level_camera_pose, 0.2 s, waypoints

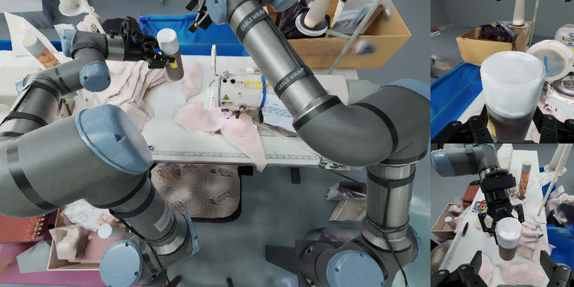R -86 533 619, -70 71 -8, -12 0 99, 88. L -168 663 611, 79 51 34, 40 -1 -91, 65. Camera 911, -1 93 37, 100 1 0
R478633405430571492488500599088 L458666403579551534540499409065

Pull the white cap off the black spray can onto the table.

R477634405430571490486500599088 L459666403580550533538499408025
